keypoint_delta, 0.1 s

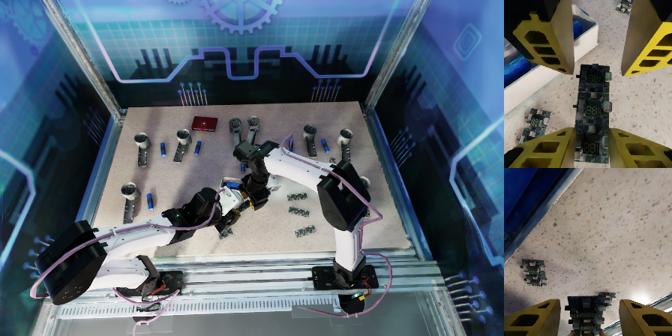R -8 823 388, -23 96 -17, 57 0 -82, 42. L -58 825 355, 59 67 45, 61 0 -80, 25. Camera 901, 0 84 54, 100 0 0

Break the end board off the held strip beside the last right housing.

R496507499505501498498500505 L499501499495501506509501490
